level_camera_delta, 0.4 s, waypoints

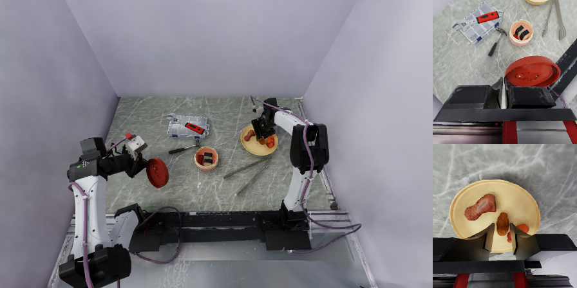R 257 825 547, -12 94 32, 93 0 36, 38. L -258 668 314, 60 58 55, 68 -1 -73, 4. Camera 857, 2 85 52, 100 -2 0

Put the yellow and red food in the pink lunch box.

R501507495497500499485 L500499500501500500496
